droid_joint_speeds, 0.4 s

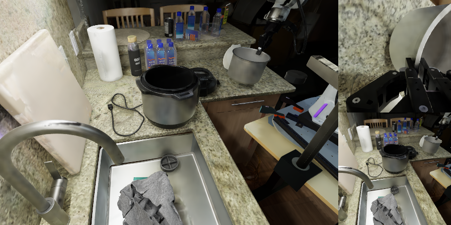R joints 7 4 -20 -139 29 129 -48, -28 -436 156, 36 12 -93, 90 23 38, 10. Camera 852 241 555, -33 -69 -64, -90 43 -1

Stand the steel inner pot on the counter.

[0.00, 0.12, 0.01, 0.00, 0.11, 0.09, -0.10, 0.99]
